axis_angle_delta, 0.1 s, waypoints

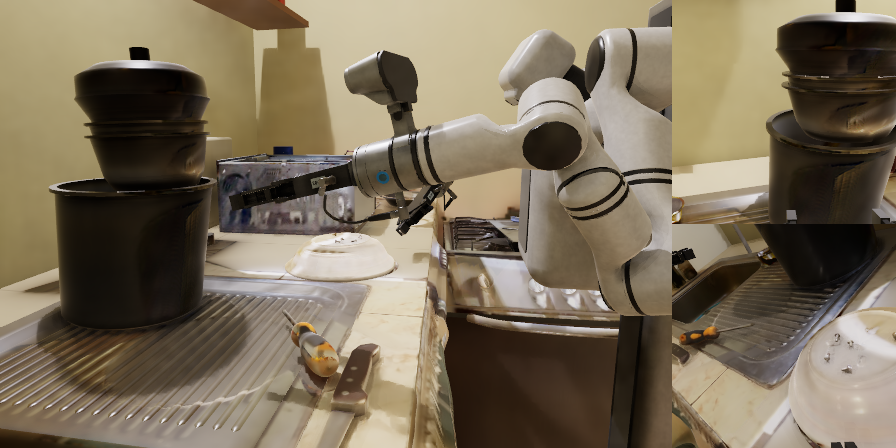R 289 -104 63, 39 76 -52, 65 -63 -43, 5. L 430 327 182, 94 -25 -25, -25 -97 1, 62. Camera 213 907 262, 20 -96 -18, -98 -20 -1

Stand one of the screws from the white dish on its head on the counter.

right position: -1.4 -0.5 -1.6; rotation: 0.28 -0.96 -0.08 13.0; gripper: 0.1
